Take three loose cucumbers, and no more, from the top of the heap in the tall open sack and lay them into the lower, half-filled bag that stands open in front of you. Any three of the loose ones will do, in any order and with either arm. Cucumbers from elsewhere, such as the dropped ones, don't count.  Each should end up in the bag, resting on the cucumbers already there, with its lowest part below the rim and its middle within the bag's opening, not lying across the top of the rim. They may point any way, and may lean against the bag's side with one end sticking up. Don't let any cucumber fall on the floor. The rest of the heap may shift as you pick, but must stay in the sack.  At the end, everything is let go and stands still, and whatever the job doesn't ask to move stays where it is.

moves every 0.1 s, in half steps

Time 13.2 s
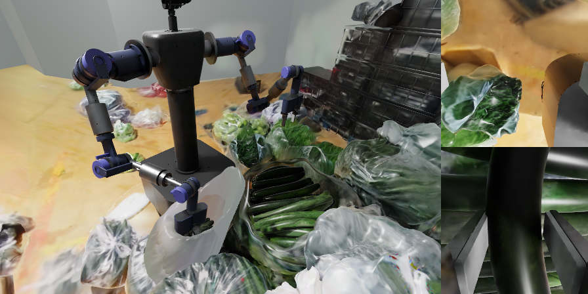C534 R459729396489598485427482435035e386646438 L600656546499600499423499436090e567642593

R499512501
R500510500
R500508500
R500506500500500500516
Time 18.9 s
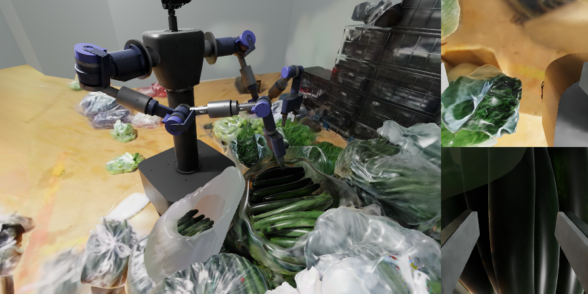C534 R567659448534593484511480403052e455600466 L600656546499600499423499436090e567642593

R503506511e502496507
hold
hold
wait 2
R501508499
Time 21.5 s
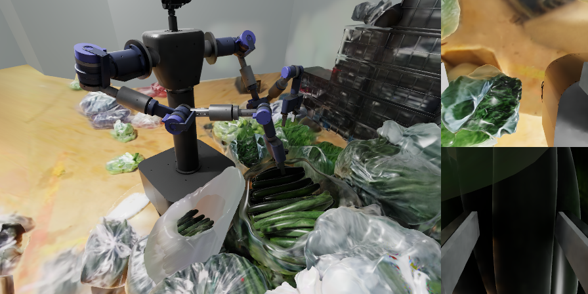C534 R569668448534593484512479403052e455600464 L600656546499600499423499436090e567642593

R501504499
hold
R500504500
R500504500
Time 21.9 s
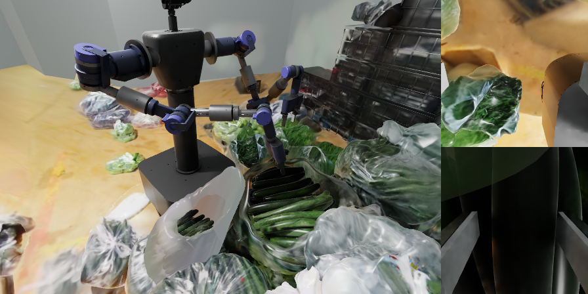C534 R569668448534593484512479403052e455600464 L600656546499600499423499436090e567642593

R500504497
R501504499
hold
R500502500500500500460
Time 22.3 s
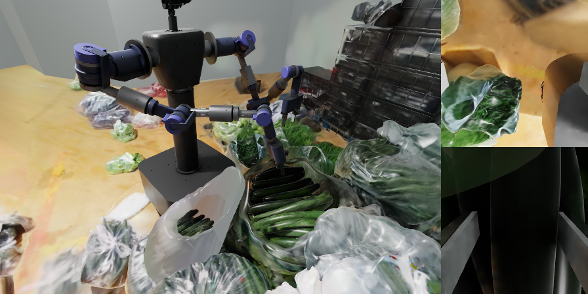C534 R569669447534593484512479403046e455600464 L600656546499600499423499436090e567642593

R500500500500500500460
R500500500500500500461e501498490
R500500500500500500461e501498490
R500500500500500500461
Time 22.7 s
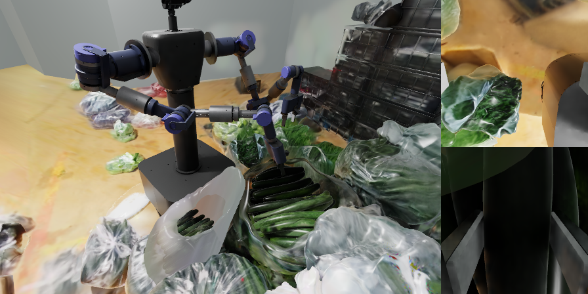C534 R569669447534593484512479403040e455600463 L600656546499600499423499436090e567642593

hold
R500490497
R502480491
R503470476
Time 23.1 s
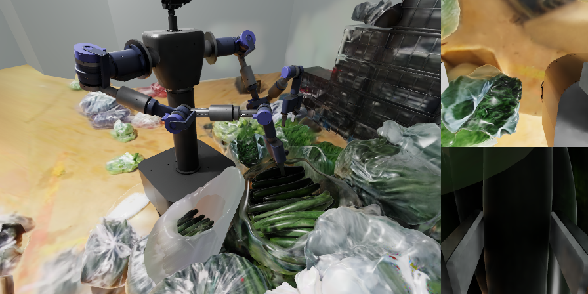C534 R569667446533593484512479403040e455600462 L600656546499600499423499436090e567642593

R502462462
R475448459500502500490
R451440464501504501490
R430446480506514503490
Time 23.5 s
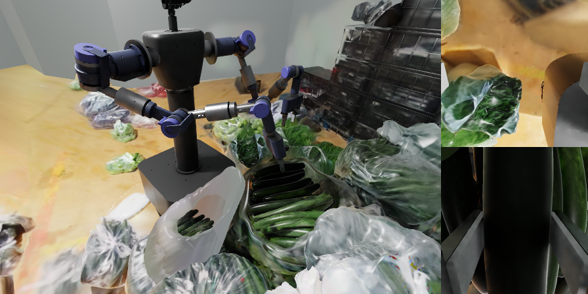C534 R563655439533593484508480402040e453603458 L600656546499600499423499436090e567642593

R416450492510522504490
R413446495513524504490
R413446498513524504490
R414450500510522504490e479526478
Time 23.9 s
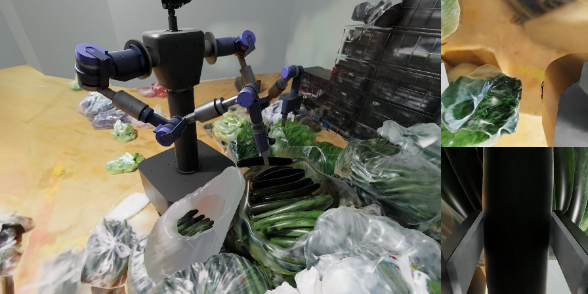C534 R544643438527595487490490401040e447611457 L600656546499600499423499436090e567642593

R415450499510522504490e480520474
R413448498512522505490
R415444499510524504490
R423450498509522502490
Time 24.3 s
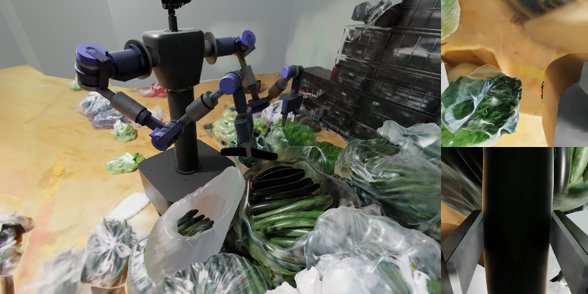C534 R526631437523597490473497404040e445613454 L600656546499600499423499436090e567642593

R429454498509518502490
R459474501506508503490e495500482
R492494503e498500485
hold
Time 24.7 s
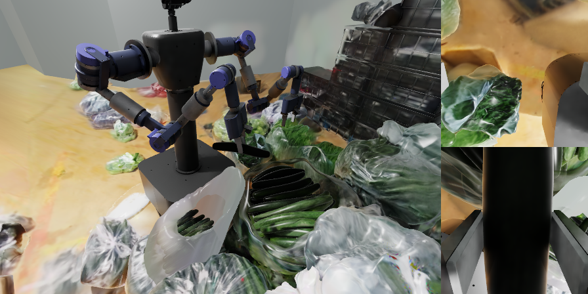C534 R519627436521598493466500406040e444614452 L600656546499600499423499436090e567642593

hold
hold
hold
hold
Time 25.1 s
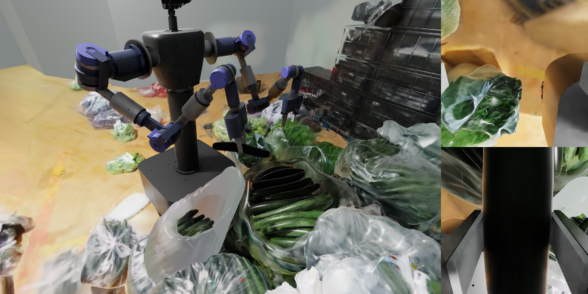C534 R519627437521598493467500406040e444614451 L600656546499600499423499436090e567642593

hold
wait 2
R478512488504508501490e487516494
R420542463516526503490e452548478
R348574436523544507490e409584464
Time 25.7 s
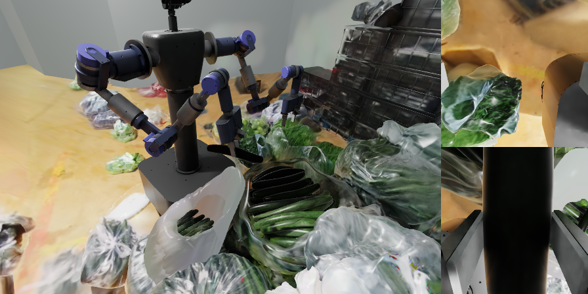C534 R507632431519598497454506411040e437620448 L600656546499600499423499436090e567642593

R295588423525556511490e376600458
R275584433522558514490e361594461
R299566451514550515490e371574470
R368540473505530510490e413544486
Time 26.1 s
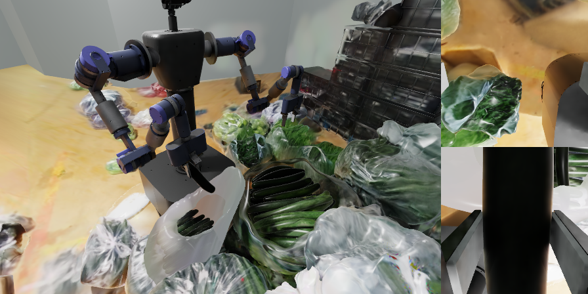C534 R466647419510599504424510436040e413636442 L600656546499600499423499436090e567642593

R444516490502510504490e461518495
R489504498
hold
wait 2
R504506498e499502501
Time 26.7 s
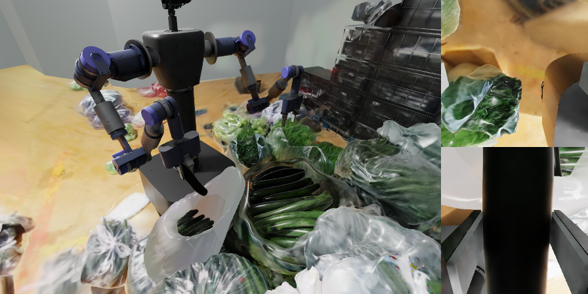C534 R462648419509599504422510438040e409638441 L600656546499600499423499436090e567642593

R515522492e493504505
R526546483e486510506
R537570477e479514511
R543594474500498500490e474516514
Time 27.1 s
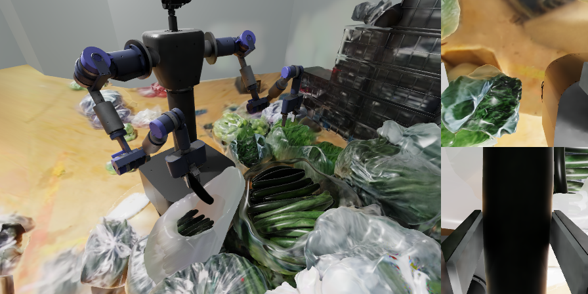C534 R469659414510599504422510438040e406640443 L600656546499600499423499436090e567642593

R541614475e470518516
R537628477e467518516
R530642481e466518517
R519648488e464518519
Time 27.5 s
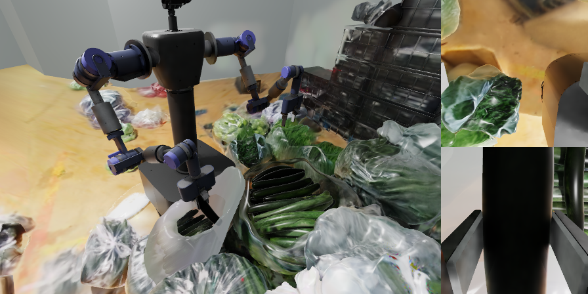C534 R476687410510599504423510437040e400644446 L600656546499600499423499436090e567642593

R510648495e466516517
R499640499e467514516
R492626500e471512514
R486608506500502500490e475510513
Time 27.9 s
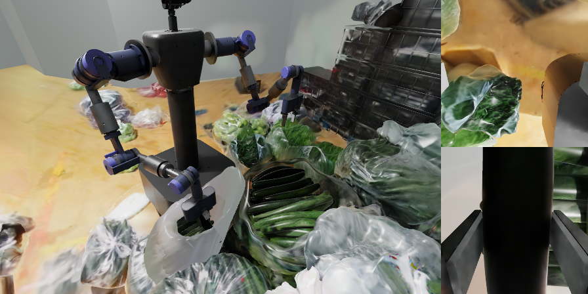C534 R476716410509599504423510437040e393647449 L600656546499600499423499436090e567642593

R486580506e481508510
R489546503e490504505
R496518502e496502502
hold
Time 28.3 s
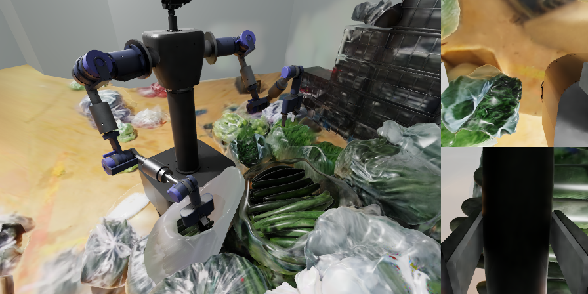C534 R473725411509599504422510438040e390648451 L600656546499600499423499436090e567642593

hold
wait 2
R500508500
R500516500
R500518500
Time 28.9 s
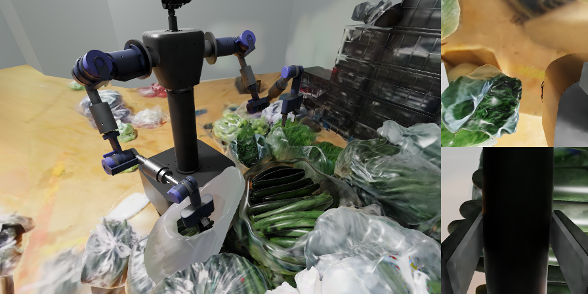C534 R474727411509599504422510438040e390648451 L600656546499600499423499436090e567642593

R499516499
R500514500
R500514500
R499512501
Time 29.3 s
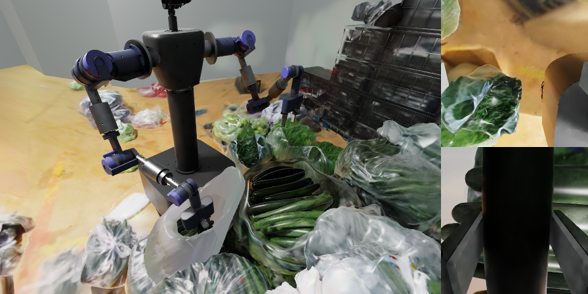C534 R473730410509599504422510438040e390648451 L600656546499600499423499436090e567642593

R500510500
R500510500
R500508500
R500504500500502500516
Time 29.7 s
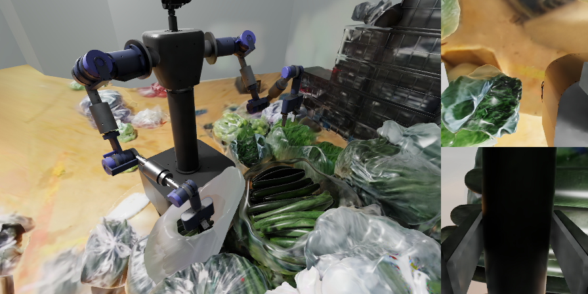C534 R474732410510599504422510438042e391648451 L600656546499600499423499436090e567642593

R500502500500502500516
R500502500500500500511
hold
hold
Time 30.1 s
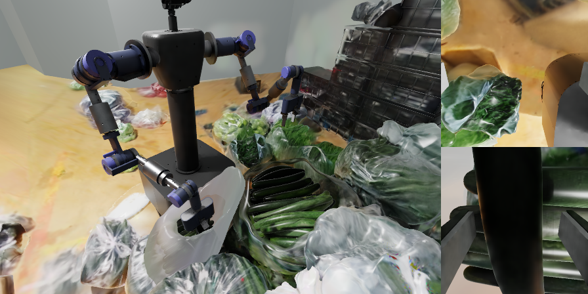C534 R474732410510599504422510438056e391648451 L600656546499600499423499436090e567642593

hold
R499480499
R499458499
R500436497
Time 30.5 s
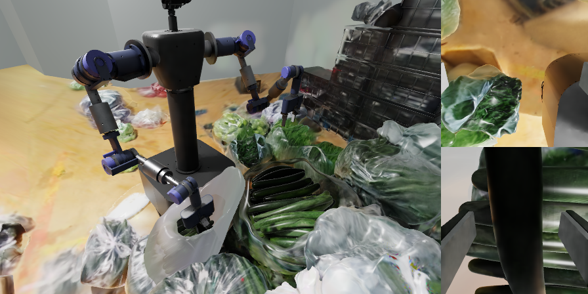C534 R474726411509599504422510438056e391648450 L600656546499600499423499436090e567642593

R498422496
R498406496
R498396496
R498394496
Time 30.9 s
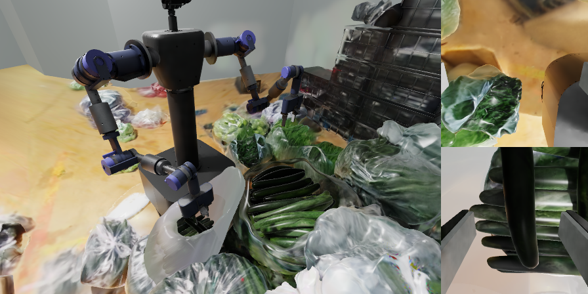C534 R473706410509599504422510438056e392647448 L600656546499600499423499436090e567642593

R498394493
R497394492494494500492
R497392492492490500492
R494394492489490501500
